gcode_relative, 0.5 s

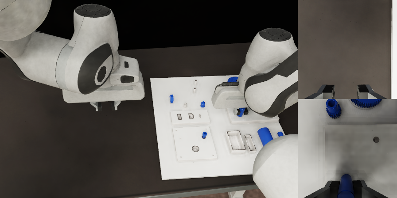R 414 -345 41, 1 1 -100, -6 -100 -1, 16. L 408 57 129, 0 0 -100, -6 -100 0, 27. Camera -98 27 708, 66 -11 -74, -14 -99 2

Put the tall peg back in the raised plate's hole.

T1 G91 G1 X0.1 Y0.3 Z-0.2 A-0.1 B0.6 C0.0 S33.1
T2 G91 G1 X0.0 Y0.0 Z0.0 A0.0 B0.0 C0.0 S27.6
